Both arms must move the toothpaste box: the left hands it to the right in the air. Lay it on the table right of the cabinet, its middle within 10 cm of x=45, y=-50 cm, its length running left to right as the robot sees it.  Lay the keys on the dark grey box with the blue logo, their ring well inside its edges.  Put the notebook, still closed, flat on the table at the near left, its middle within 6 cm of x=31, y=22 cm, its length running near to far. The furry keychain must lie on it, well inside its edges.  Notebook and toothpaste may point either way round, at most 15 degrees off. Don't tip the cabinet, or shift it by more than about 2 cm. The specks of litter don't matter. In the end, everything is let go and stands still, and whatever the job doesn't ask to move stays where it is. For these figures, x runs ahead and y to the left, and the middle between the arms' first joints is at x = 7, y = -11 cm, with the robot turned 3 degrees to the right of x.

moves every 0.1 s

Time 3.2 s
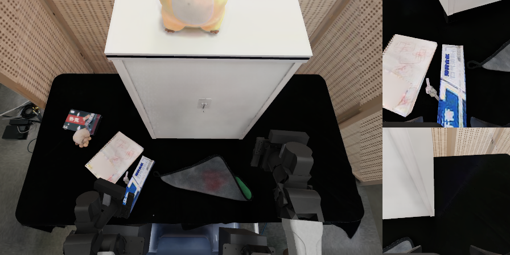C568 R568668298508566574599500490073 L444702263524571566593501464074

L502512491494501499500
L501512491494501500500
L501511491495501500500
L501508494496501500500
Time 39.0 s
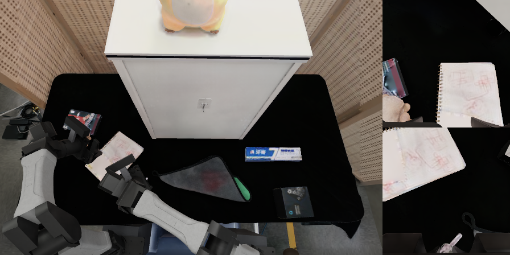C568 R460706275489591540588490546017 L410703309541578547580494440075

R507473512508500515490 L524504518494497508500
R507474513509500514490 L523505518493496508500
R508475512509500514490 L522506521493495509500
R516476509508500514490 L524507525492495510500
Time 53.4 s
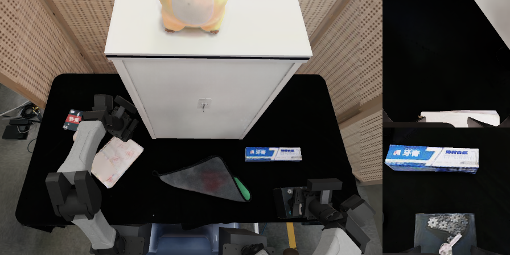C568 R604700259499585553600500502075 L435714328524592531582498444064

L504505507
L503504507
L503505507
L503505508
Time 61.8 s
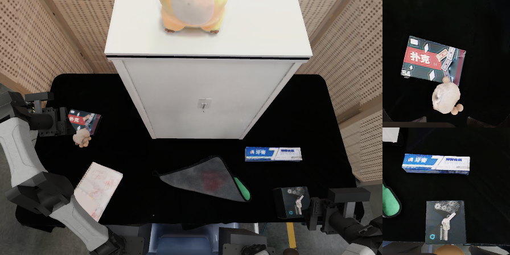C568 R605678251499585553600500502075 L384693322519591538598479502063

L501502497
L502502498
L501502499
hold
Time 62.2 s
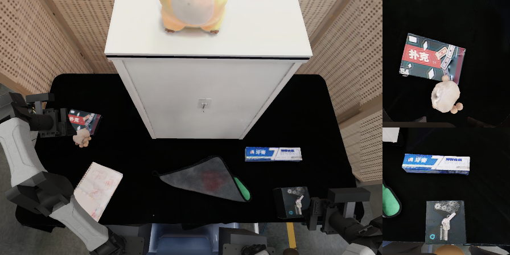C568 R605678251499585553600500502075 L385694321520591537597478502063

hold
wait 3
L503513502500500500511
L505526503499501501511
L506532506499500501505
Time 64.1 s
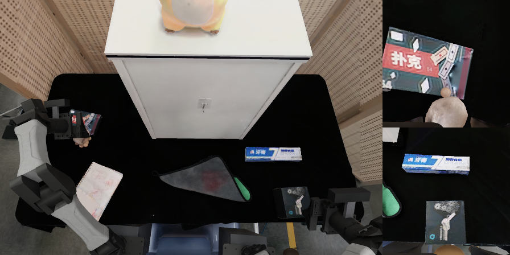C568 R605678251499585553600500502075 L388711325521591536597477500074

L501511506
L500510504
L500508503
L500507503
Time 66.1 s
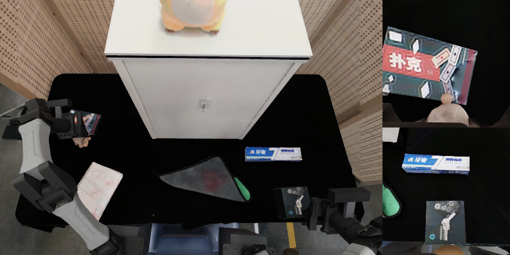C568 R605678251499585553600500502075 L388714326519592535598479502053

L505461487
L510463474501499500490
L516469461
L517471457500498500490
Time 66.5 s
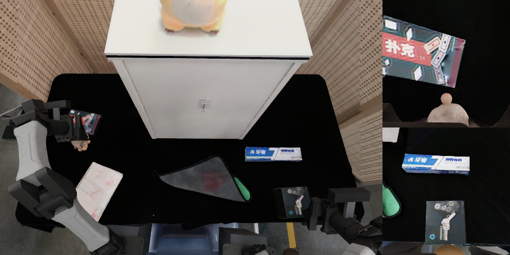C568 R605678251499585553600500502075 L392707319521593532597477503053

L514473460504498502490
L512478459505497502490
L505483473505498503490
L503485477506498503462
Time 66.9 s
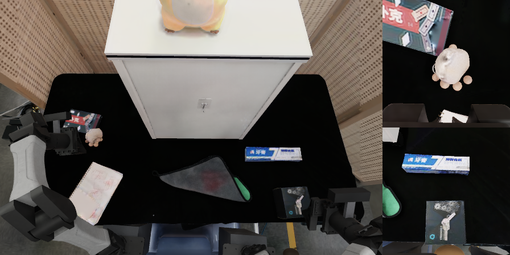C568 R605678251499585553600500502075 L398703305521593531597477505008

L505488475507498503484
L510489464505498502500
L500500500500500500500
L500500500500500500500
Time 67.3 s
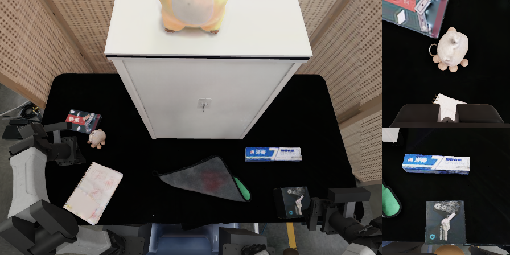C568 R605678251499585553600500502075 L400703298520593531597476507000

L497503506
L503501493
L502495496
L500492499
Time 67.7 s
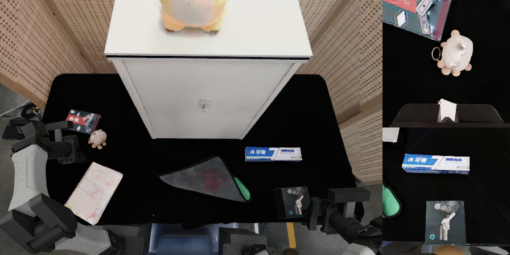C568 R605678251499585553600500502075 L400705298521593529597476508000

L500492499
L500477500502500502540
L501462501502501502540
L505458515503504509540
L509462528504507515540
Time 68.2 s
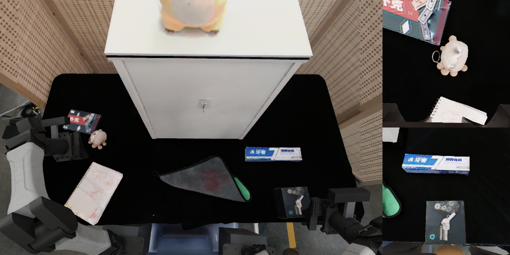C568 R605678251499585553600500502075 L400698301518594531598480505052

L511476523503506513528
L510488521502505512517
L503495518502503512500
L498496521503503513500
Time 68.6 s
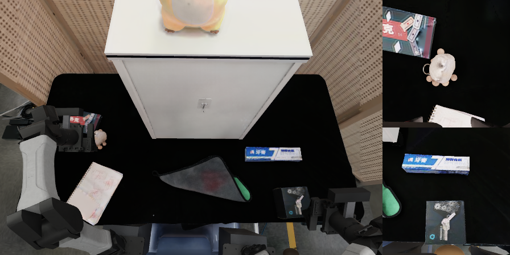C568 R605678251499585553600500502075 L405695306511595530599489497075

L498495524504503512500
L500495525505503511500
L498498522504502509500
L497501518503501507500
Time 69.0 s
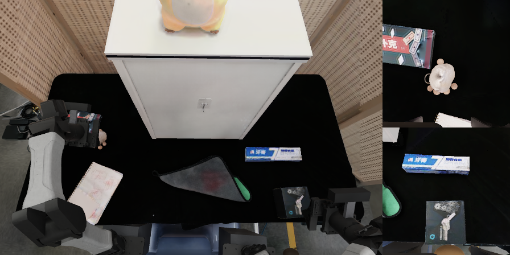C568 R605678251499585553600500502075 L407694311503594533600500492075

L497502517503501506500
L498501517503501506500
L499501518503502506500
L499501517503502505500
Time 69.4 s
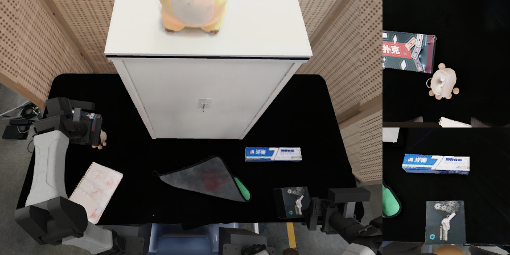C568 R605678251499585553600500502075 L408695314498594534599506490075

L498501515503501504500
L497501512502500502500
L497500510
L498501508
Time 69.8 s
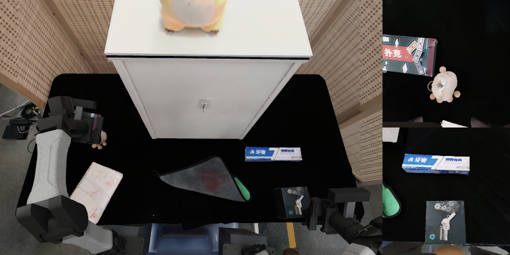C568 R605678251499585553600500502075 L407695316496594535599508490075

L498501507
L498501507
L499501507
L499500505
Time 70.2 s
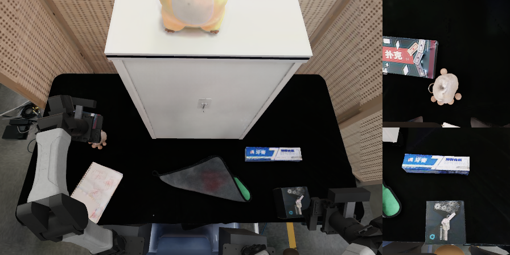C568 R605678251499585553600500502075 L407695317496593535599508490075

L500500502
hold
hold
L500512506500498500500
L499524512500496500500
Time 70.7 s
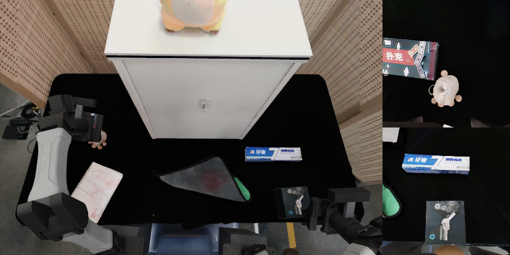C568 R605678251499585553600500502075 L407696318495593536599508491075

L499533515499495499500
L499537513498495499500
L499535509498496499500
L499531506499497500500
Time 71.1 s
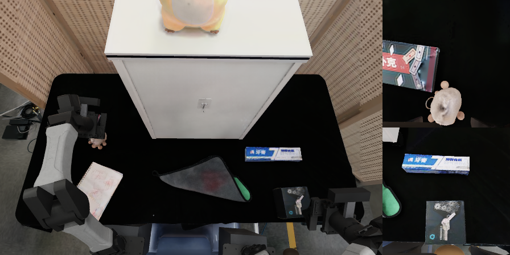C568 R605678251499585553600500502075 L406705323494593535600508495075

L499526505
L499523504
L499521503
L500517500
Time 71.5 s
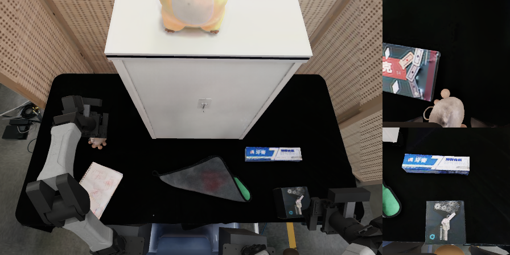C568 R605678251499585553600500502075 L406710326493593537600509496075

L500516498
L501515497
L501516497
L501518497497500499500
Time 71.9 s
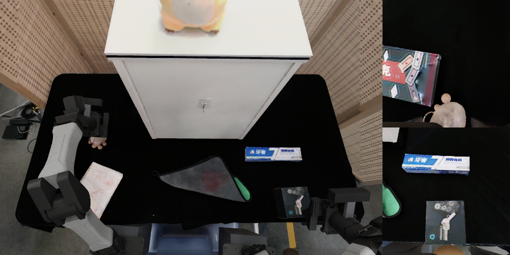C568 R605678251499585553600500502075 L405712328493592538600509496075

L501519496497500499500
L501516495497500499500
L502513494497500499500
L502510494497500499500
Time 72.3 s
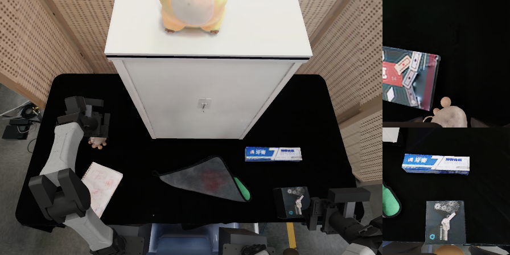C568 R605678251499585553600500502075 L405715328493593537600509496075

L502509494497500499500
L502509493497500499500
L502508493497500499500
L502507494
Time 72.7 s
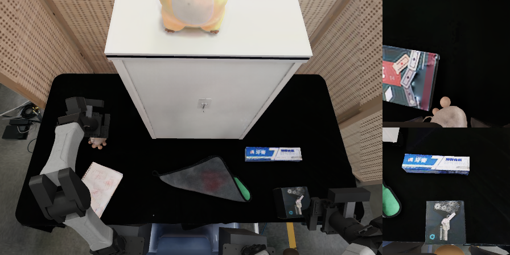C568 R605678251499585553600500502075 L405716328493593536600508496075

L501505495
L501503497
L501502497
L501501498
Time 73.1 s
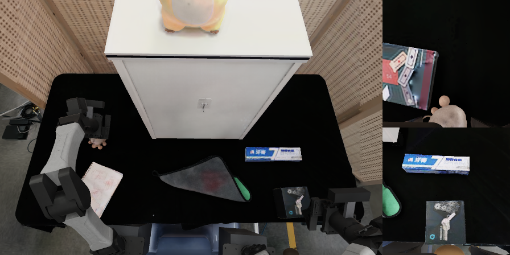C568 R605678251499585553600500502075 L406717327494593535600508496075

hold
hold
hold
L500499500500500500460
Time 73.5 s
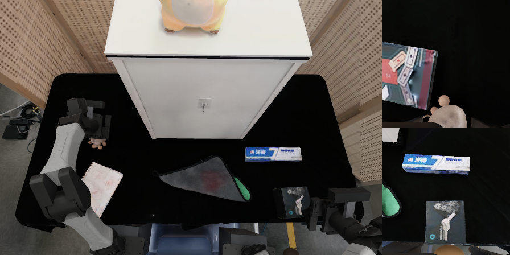C568 R605678251499585553600500502075 L406717327494594535600508496068

L500499500500500500460
L500499500500500500460
L500499500500500500460
L500499500500500500460
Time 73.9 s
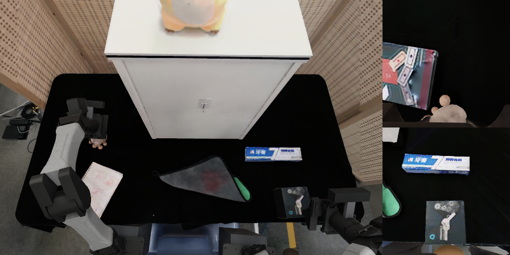C568 R605678251499585553600500502075 L406717327494594535600508496048

L500499500500500500460
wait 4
L500483500
L500468500
L500452493
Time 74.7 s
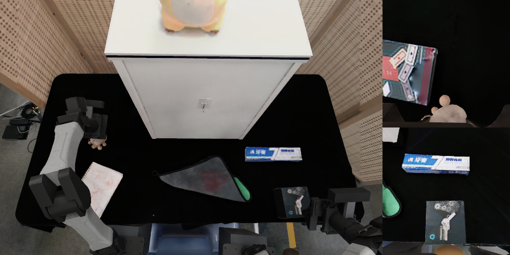C568 R605678251499585553600500502075 L406715326494594533600507496048

L499442487
L500453470
L499463459
L499476463503501501490
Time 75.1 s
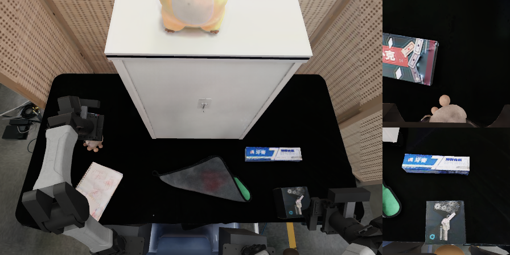C568 R605678251499585553600500502075 L407703318494594533600507496048

L497487461
L495492462
L496493468503501501490
L496488470506502501490
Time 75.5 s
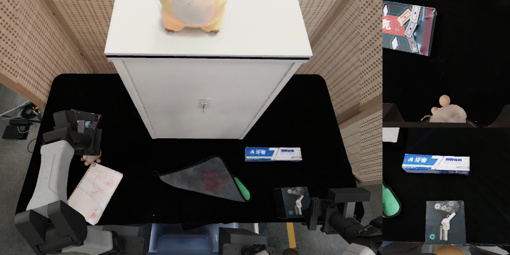C568 R605678251499585553600500502075 L408704304495596529600506497048

L495486471507502502490
L496488474507502502490
L496489472506502502490
L496491470506502501490
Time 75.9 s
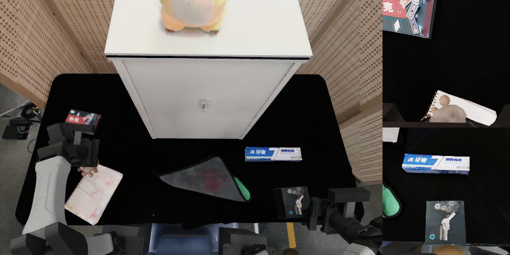C568 R605678251499585553600500502075 L407702293494595530600507497048

L496493473506502501490
L496492470505502501490
L497492468505502502490
L498493471505503501490
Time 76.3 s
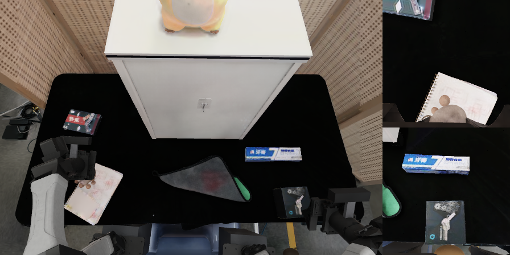C568 R605678251499585553600500502075 L407702283494595532600507498048

L499499470504503501490
L499504470503503501490
L499514476503503501490
L498518485503503501490
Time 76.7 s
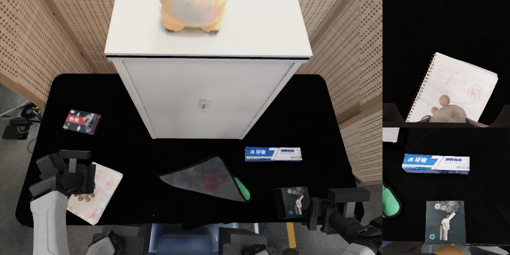C568 R605678251499585553600500502075 L407704272495595531600506498048

L497511498505503502490
L495510506506502503490
L494508510507502503490
L494509510507502503490
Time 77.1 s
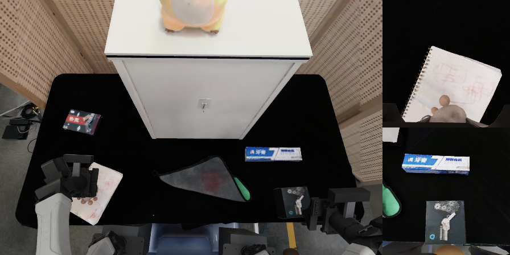C568 R605678251499585553600500502075 L408710269496595530600506497047

L494507508506502503490
L494506508506501502490
L494505508505501502490
L495506507505501502490
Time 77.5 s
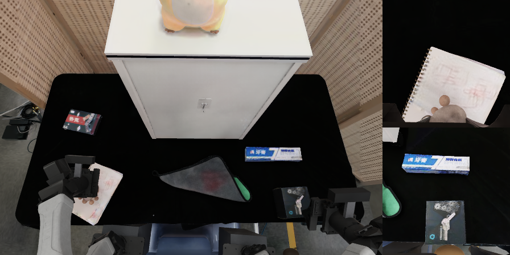C568 R605678251499585553600500502075 L408713270495595532600506497047

L495508506504501502490
L496509506504501501490
L496507506504501501490
L495503506504501502490
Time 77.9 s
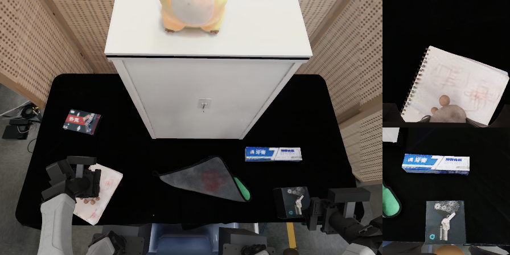C568 R605678251499585553600500502075 L408716270495595532600506497047

L495500506504501502490
L495499506504501502490
L496499506504501501490
L496499505503501501490
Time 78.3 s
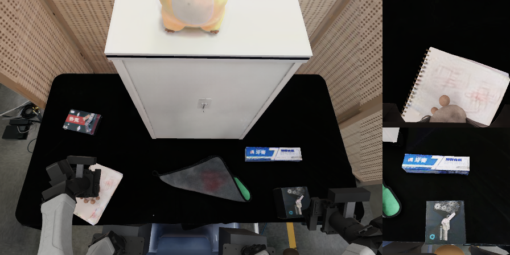C568 R605678251499585553600500502075 L407716270495594533600507497047

L496499504503501501490
L497499503
L499500502
hold
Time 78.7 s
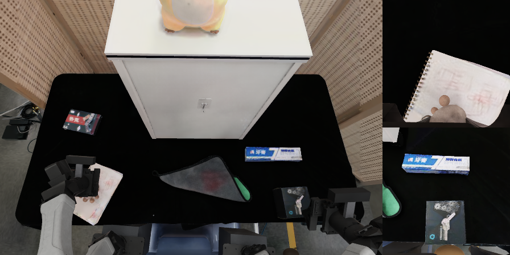C568 R605678251499585553600500502075 L407716271494594535600508496047

hold
hold
hold
L501499499500500500528
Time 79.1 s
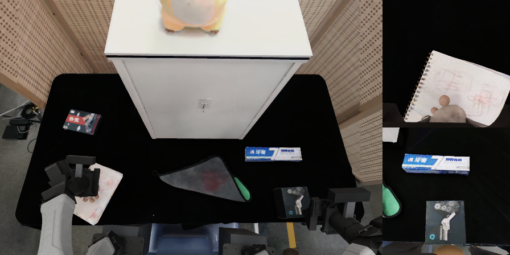C568 R605678251499585553600500502075 L407716271494593535600508496047

L501499499500500500528
L501499499500500500527
L500499499500500500507
hold
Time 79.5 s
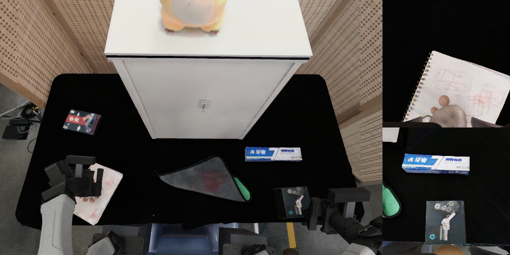C568 R605678251499585553600500502075 L407716271494593535600508496075

hold
hold
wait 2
L502485493
L503469487
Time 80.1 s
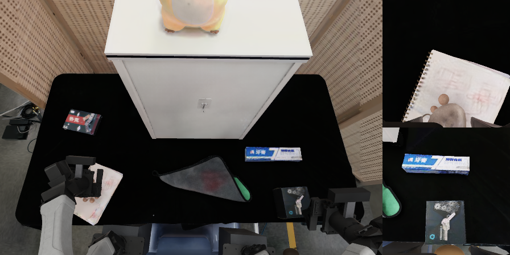C568 R605678251499585553600500502075 L407714270494593535600508496074

L500453483499496500500
L497445484500492500500
L491462488498485498500
L489484489496479496500
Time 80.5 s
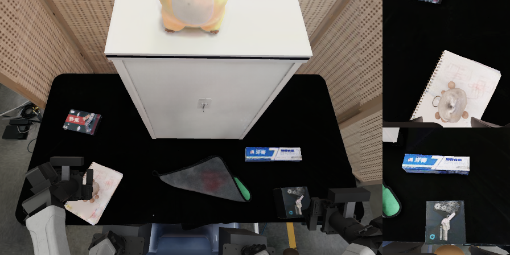C568 R605678251499585553600500502075 L405699268490592539599509504074

L487500492494474494500
L485505496494472495500
L481502501497470496500
L478499504499469498500
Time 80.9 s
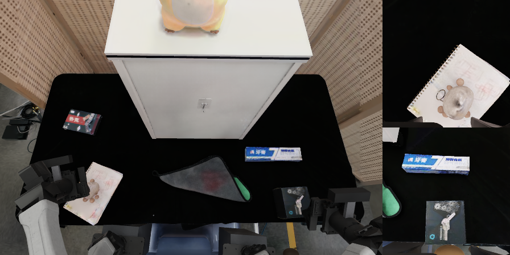C568 R605678251499585553600500502075 L401701266488595530596503528074

L476498505500468499500
L475498507500469499500
L474499508500469500500
L473500508501468500500
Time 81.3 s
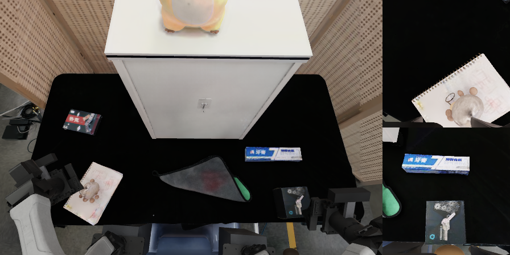C568 R605678251499585553600500502075 L396701268483595524584501554074

L471502509501468500500
L471504508501469501500
L476503508501477501500
L478503508501479502500
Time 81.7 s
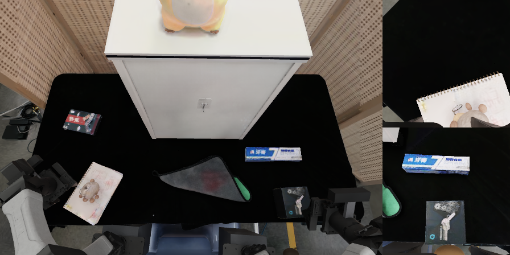C568 R605678251499585553600500502075 L390703269479596519568500574074

L479501508501481502500
L478502508501482502500
L479502507501484502500
L481502507501485502500
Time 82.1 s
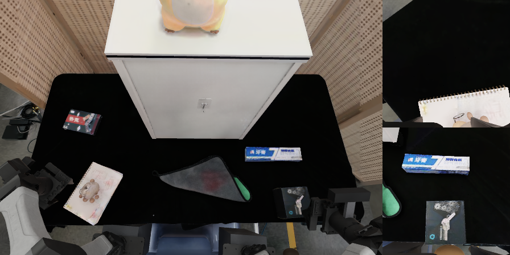C568 R605678251499585553600500502075 L386704270478596516556500583074

L482502507501486502500
L481502507501486502500
L481502507501487502500
L484501506501490503500
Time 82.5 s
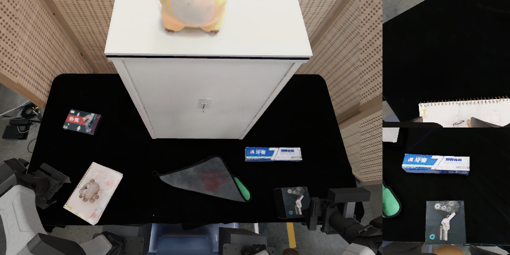C568 R605678251499585553600500502075 L383705270477596514548499588074

L487500506501493503500
L490499505501495503500
L490499505500496502500
L491499504500497502500
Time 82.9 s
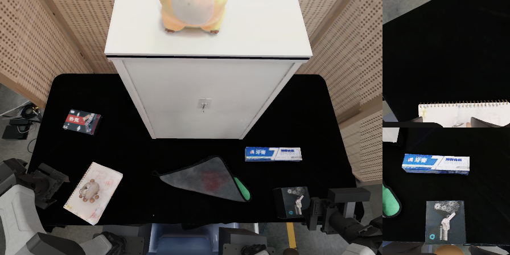C568 R605678251499585553600500502075 L382705271476596513545499589074

L491499504500497502500
L492500503500498502500
L495500502
L497500501
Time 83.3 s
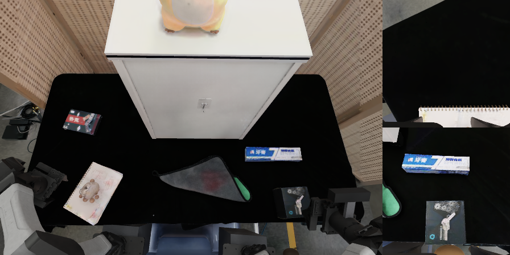C568 R605678251499585553600500502075 L380705272474596513543499590074

hold
hold
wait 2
L496514503
L492529505
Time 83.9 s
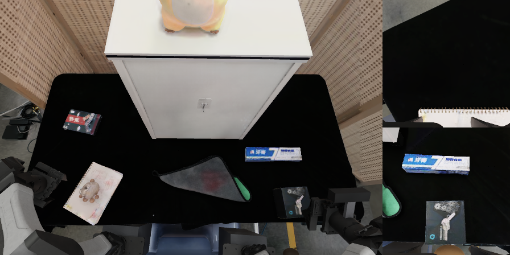C568 R605678251499585553600500502075 L380705272473596513543500590074

L493527504
L496530501
L498528501
L499527501
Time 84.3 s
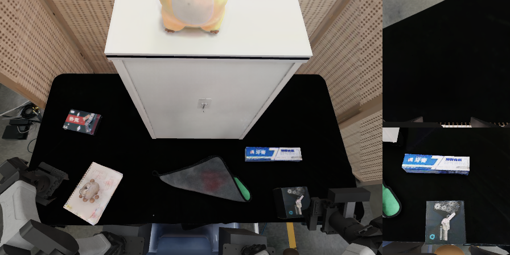C568 R605678251499585553600500502075 L377713274473595513542499591074

L501526500
L502520499
L502514499
L503512498
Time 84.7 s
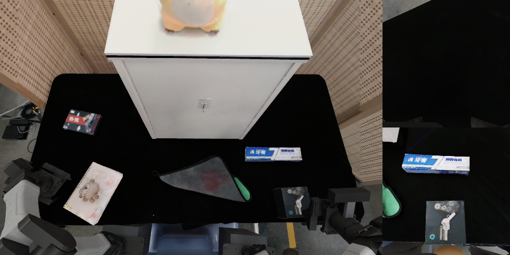C568 R605678251499585553600500502075 L376719274473595513542499591074

L504512497
L506513496
L506513495498501498500
L509511494498501498500
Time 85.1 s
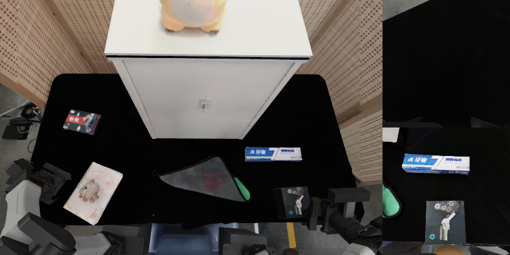C568 R605678251499585553600500502075 L375721275472595514542499591074

L511509493498501498500
L515508491498502498500
L518506490
L522505486499500498500
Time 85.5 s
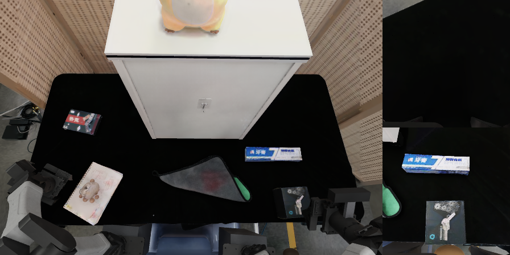C568 R605678251499585553600500502075 L376722274472595514542499591074

L526506482498498497500
L533506477497493496500
L537506474496488496500
L540506472496485495500
